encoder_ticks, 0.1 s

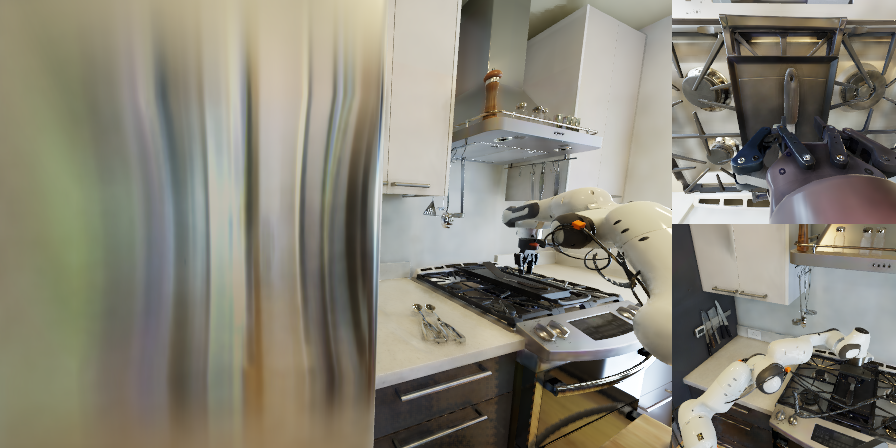R joints -36 47 -13 -53 11 100 -43, 570 -516 140, 0 1 -100, 6 100 1, 52. Camera -61 706 444, 94 -34 -9, -33 -94 2
1641,2587,1906,1443,2172,3190,1554,52

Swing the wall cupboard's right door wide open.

1669,2424,1905,1270,2207,3220,1632,52
